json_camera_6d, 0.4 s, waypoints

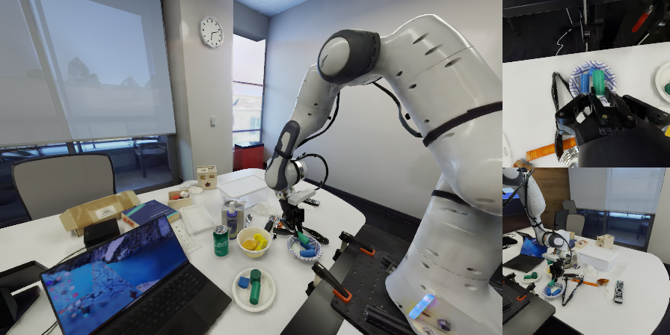R 204 285 758, 31 95 -2, -80 25 -55, 29. Camera 612, 3 -94 -34
{"arm": {"position": [0.204, 0.285, 0.758], "rotation": [0.519, -0.182, -0.835, -0.798, 0.249, -0.549], "gripper": 0.029}}

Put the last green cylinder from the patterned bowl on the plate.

{"arm": {"position": [0.121, 0.317, 0.665], "rotation": [0.163, -0.201, -0.966, -0.983, 0.047, -0.176], "gripper": 0.000}}
